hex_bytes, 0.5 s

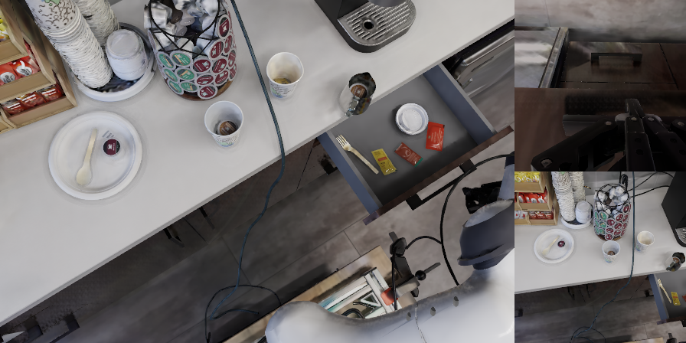R 565 1190 269, -24 89 39, -85 0 -53, 0. Camera 1086, 0 96 26, 100 0 0

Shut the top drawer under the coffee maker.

81580184D800800800FFF
